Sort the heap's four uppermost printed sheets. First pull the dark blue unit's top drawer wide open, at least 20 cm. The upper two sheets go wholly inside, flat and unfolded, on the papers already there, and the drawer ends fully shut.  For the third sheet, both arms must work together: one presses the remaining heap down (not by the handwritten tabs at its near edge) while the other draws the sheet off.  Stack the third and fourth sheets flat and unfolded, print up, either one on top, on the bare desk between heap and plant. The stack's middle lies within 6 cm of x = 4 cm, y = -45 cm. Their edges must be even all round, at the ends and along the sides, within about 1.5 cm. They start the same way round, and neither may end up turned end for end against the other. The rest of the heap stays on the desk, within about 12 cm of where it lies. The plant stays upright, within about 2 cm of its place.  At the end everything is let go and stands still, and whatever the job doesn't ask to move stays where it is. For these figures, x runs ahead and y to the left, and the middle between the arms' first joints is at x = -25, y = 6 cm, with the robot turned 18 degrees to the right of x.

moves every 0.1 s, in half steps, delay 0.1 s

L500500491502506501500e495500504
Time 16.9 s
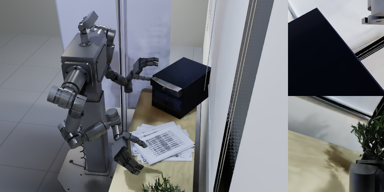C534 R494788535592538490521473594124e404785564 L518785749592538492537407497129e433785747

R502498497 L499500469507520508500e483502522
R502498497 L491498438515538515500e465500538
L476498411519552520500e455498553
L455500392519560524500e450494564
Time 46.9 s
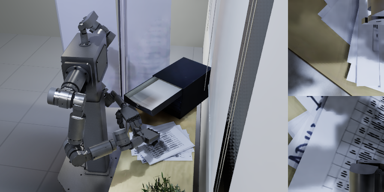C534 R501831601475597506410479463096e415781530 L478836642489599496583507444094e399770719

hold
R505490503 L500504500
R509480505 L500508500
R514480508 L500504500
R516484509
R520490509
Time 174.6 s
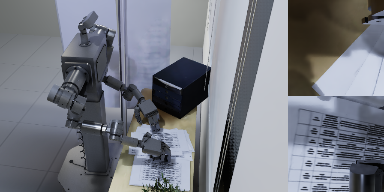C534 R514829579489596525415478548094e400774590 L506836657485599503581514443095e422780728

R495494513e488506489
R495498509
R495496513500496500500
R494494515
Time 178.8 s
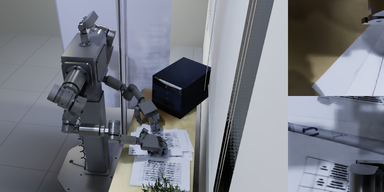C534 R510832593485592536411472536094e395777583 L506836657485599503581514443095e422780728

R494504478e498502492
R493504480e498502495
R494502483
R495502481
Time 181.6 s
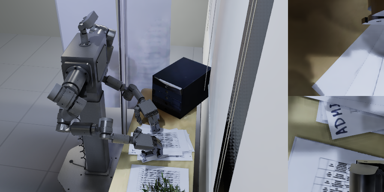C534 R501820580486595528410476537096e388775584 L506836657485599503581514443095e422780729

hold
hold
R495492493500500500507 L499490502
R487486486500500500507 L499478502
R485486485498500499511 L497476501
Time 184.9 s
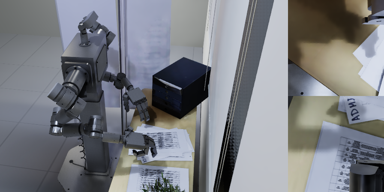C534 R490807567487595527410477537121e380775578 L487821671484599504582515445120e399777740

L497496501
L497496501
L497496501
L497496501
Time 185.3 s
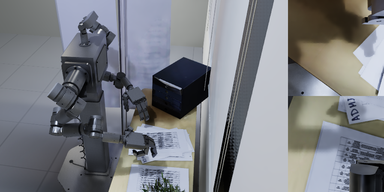C534 R490807567487595527410477537121e380775578 L486820671484599504582515445120e398777740

L497494501
L497494501
L499496502
L499496502
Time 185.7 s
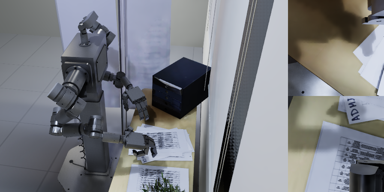C534 R490807567487595527410477537121e380775578 L486819671484599504582515445120e398776740

L497496501
L497496501
L496496503
L497496501
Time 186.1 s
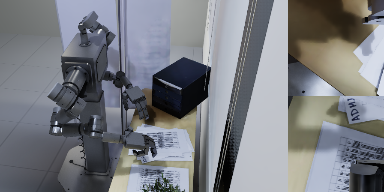C534 R490807567487595527410477537121e380775578 L486818672484599504582515445120e397776741

hold
hold
hold
hold
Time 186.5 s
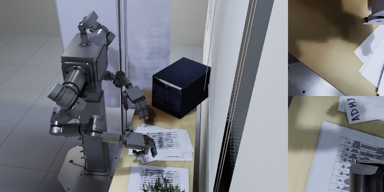C534 R490807567487595527410477537121e380775578 L485818672484599504582515445120e397776741

hold
hold
hold
hold
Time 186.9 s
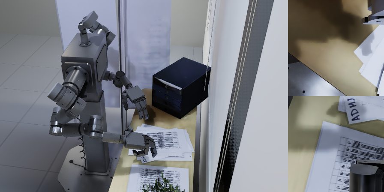C534 R490807567487595527410477537121e380775578 L485818672484599504582515445120e397776741

hold
hold
hold
hold
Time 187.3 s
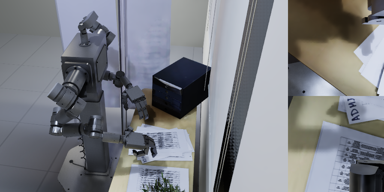C534 R490807567487595527410477537121e380775578 L485818672484599504582515445121e397776741

hold
hold
hold
hold
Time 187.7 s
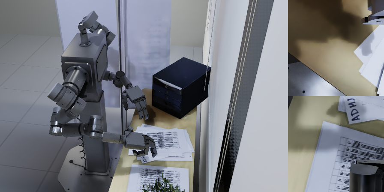C534 R490807567487595527410477537121e380775578 L485818672484599504582515445121e397776741

done
